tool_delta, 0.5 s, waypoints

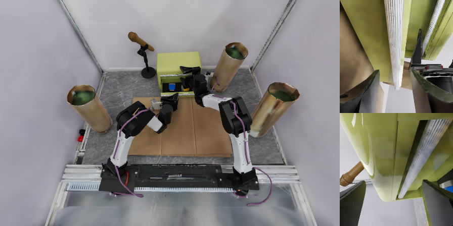R 57 700 681, -28 11 95, 4 99 -11, 84. L 14 785 558, 14 14 98, 1 -99 14, 43. Camera 853, -3 87 49, 100 3 0

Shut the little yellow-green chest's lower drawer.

R501498504500498501501 L498501506500500500501
